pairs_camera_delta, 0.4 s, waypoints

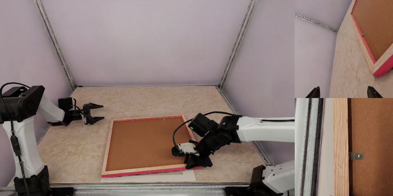R 167 276 587, -46 77 44, -9 -53 84, 14. L -258 80 798, 96 -8 28, 2 97 23, 59. Camera 649, -1 -77 -64

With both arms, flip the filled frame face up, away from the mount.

R: position x=-11 y=-80 z=+9 rotation rx=-9.3 ry=+2.0 rz=+1.7 grip=-14 | L: position x=+0 y=+0 z=+0 grip=+1
